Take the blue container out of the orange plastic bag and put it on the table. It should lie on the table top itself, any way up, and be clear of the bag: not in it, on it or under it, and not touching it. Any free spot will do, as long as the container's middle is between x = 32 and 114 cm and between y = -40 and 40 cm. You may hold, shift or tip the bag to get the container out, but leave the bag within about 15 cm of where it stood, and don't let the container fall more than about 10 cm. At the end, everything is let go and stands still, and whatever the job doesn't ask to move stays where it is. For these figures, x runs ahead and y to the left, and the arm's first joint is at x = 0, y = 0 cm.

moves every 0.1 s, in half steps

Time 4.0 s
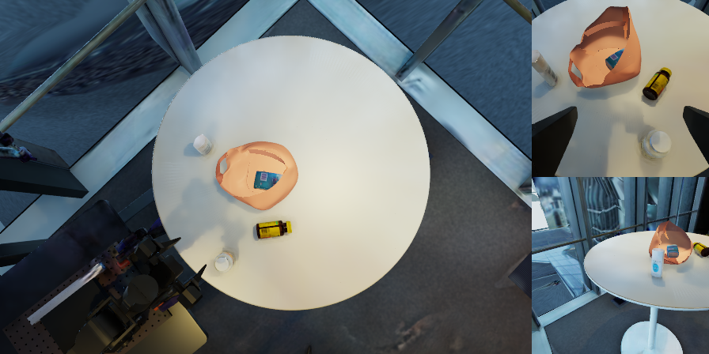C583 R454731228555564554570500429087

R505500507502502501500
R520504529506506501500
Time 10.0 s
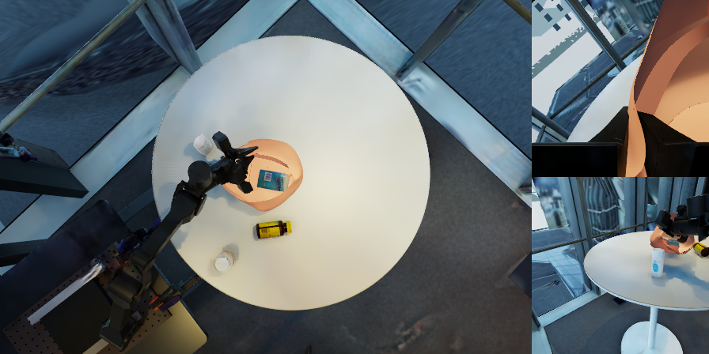C583 R495757297583515553535560428003

R531426456538506505497
R532424454539506503497
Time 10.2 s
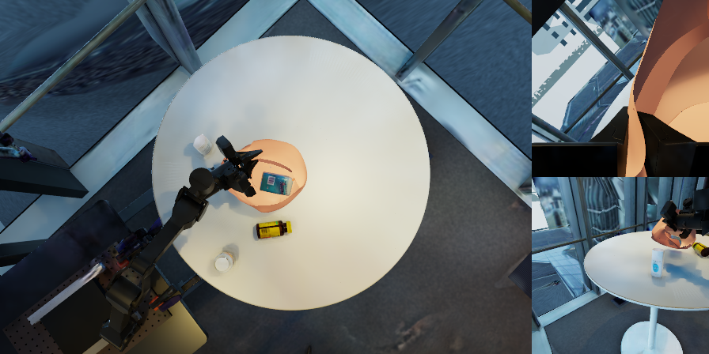C583 R498750293584510553532570436003

R534428450537506502497
R533430448537506502497
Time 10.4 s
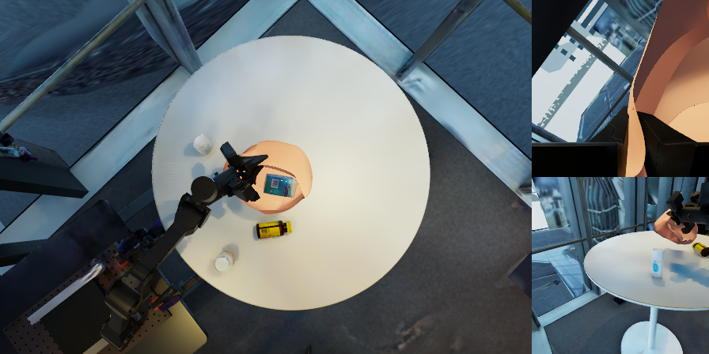C583 R502742288586503551530578445003

R535436444539504503497
R536440442540504502497
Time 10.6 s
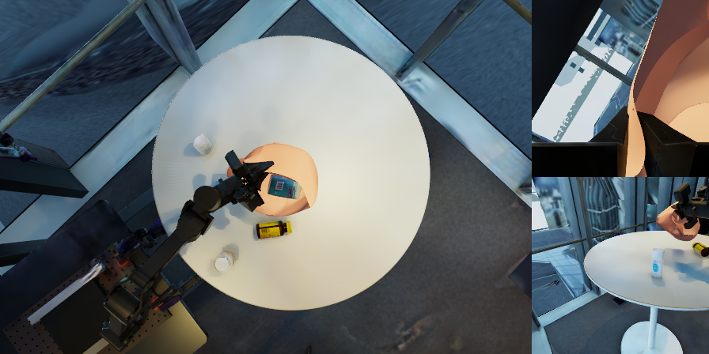C583 R506736283587497549528585456003

R537446441538504501497
R537452438538504501497
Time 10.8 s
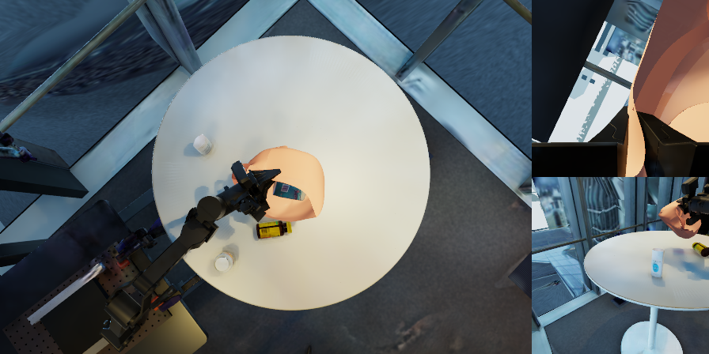C583 R510731277588491547527590467003

R526466453530502500497
R517480468521500500497
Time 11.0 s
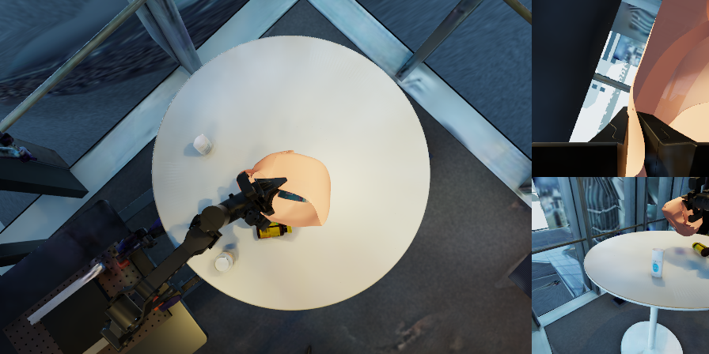C583 R513728273588487545527593475003

R513486477516500500497
R513488477516500500497
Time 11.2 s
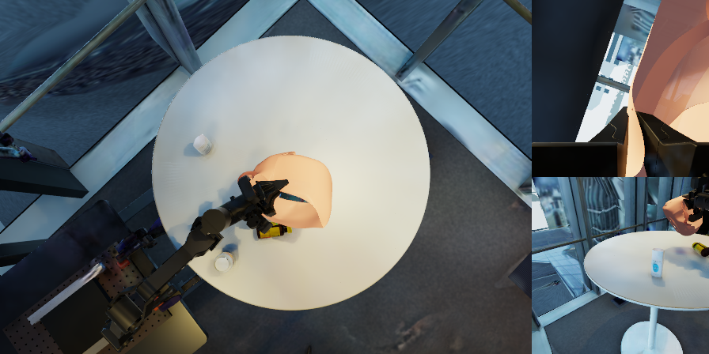C583 R514727270588484544527594480003

R516486475515502502497
R510488482511500501497
